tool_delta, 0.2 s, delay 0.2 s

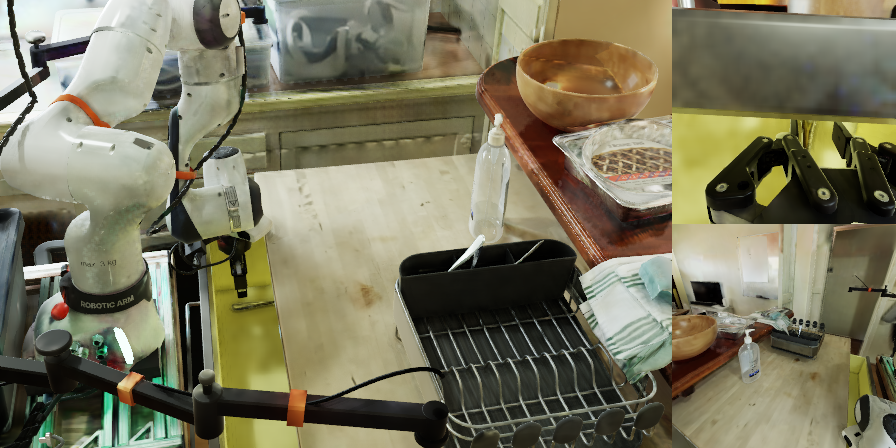R -208 1172 1416, 4 100 1, -17 0 98, 37. Camera 1007, 0 58 82, 100 0 0

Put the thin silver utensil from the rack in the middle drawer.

R498492442501503495499
